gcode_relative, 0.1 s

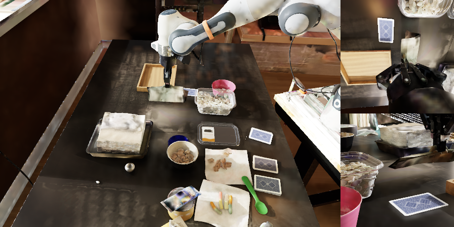R 671 -375 76, 1 0 -100, 31 95 1, 9. Camera 901 649 770, -18 -75 -64, -97 23 0

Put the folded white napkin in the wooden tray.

G91 G1 X0.1 Y-1.3 Z2.9 A0.0 B0.0 C0.0 S0.5
